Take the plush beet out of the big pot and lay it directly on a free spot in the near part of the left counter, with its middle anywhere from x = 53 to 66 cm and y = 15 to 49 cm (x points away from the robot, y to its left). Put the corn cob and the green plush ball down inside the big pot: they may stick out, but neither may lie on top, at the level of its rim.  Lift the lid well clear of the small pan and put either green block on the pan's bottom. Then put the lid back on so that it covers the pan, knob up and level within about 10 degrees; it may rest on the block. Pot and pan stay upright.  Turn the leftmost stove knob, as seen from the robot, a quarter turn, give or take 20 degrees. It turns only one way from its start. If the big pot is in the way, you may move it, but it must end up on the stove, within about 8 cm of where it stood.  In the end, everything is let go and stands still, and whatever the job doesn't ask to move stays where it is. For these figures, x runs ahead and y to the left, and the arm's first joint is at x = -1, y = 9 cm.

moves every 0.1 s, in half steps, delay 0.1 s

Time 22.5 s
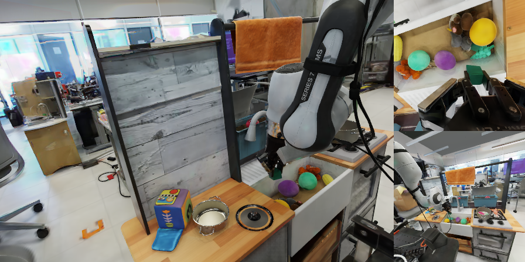C519 R550595397498596529404507473029e582448313

R401364423499488499490
R376406410499486499490
R360444405499486499490
R353478406499488499490
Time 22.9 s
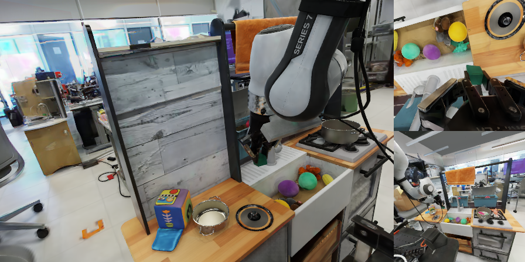C519 R534576386496596528406506466029e578433302

R349496413500488497490
R355516426501488499490
R356530442501488499490
R377554465503490500490
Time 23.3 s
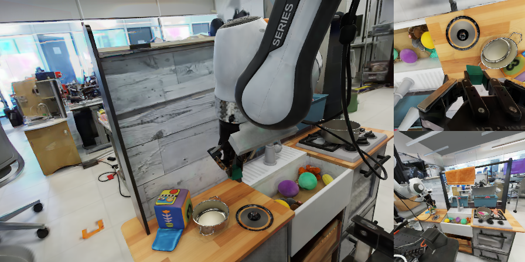C519 R513574368495596526409506460029e570432292

R399574484504492499490
R426580502503494500490
R444576513503494500490
R458554522
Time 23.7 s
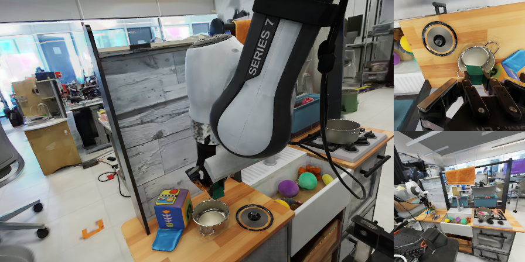C519 R501581361495596526410507456029e564438289

R463532525
R468518524
R469512523
R472510520
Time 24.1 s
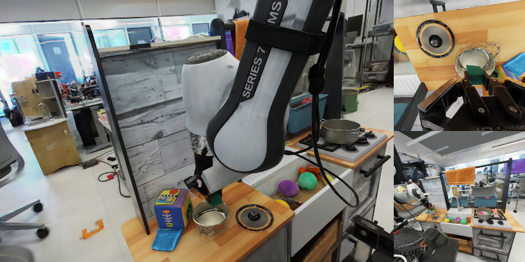C519 R500585361495596526411508455029e562442290

R474512518
R478512517
R482510513
R488504511
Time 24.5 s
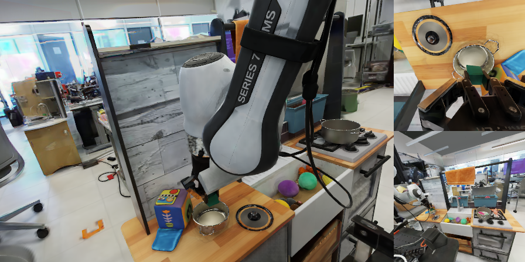C519 R497586363494596527411508455029e561444290

R494500505
R499496501
R501496499
R503496497
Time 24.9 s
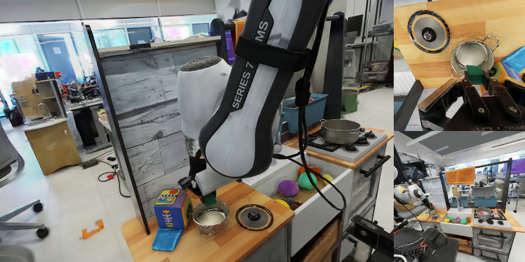C519 R496587364494596528411507456029e561446291

R504496496
R503496494
R503496494
R503496494
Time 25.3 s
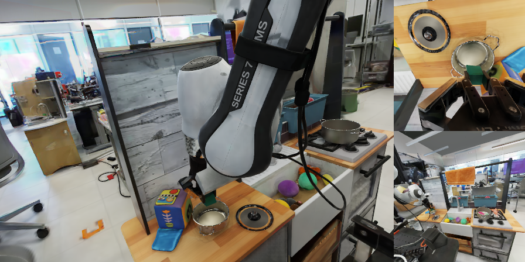C519 R496587364494596528411507455029e561446291

R503496494
R503496494
R503496494
R503496494
R503496494
R503496494
R503498497
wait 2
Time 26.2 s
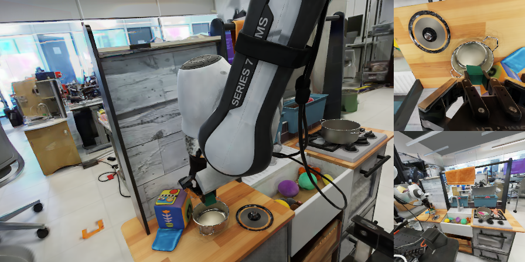C519 R496586364494596527411507455029e561445291

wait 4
R500518500
R500534500
R500554500
R499572501
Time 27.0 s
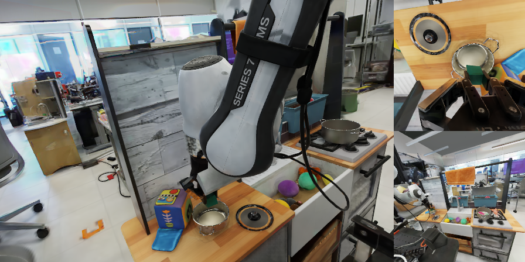C519 R497587363494596526411507455029e561446291

R493574507
R485570513504500504490
R481558517505500506490
R478546520505500506490
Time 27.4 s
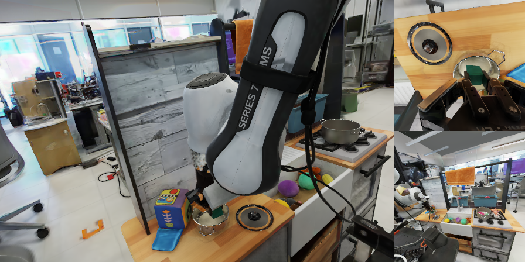C519 R499595361496597525411508455029e559450292

R478532520505502506490
R479524519505502506490
R478518517505502506490
R479516516505502506490
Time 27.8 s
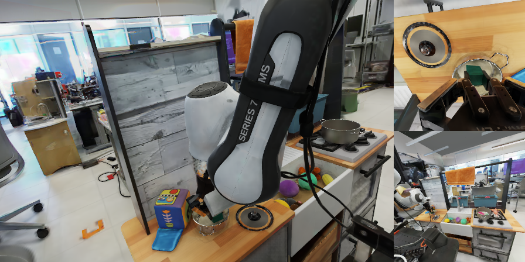C519 R499598362496597525411508455029e559453292

R481516515505502506490
R482516516504500504490
R485516513
R491514511
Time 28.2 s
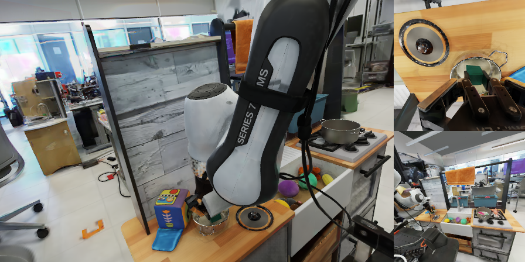C519 R498599362494596526411507455029e558454292

R494508508
R498502504
R500496503
R503494500
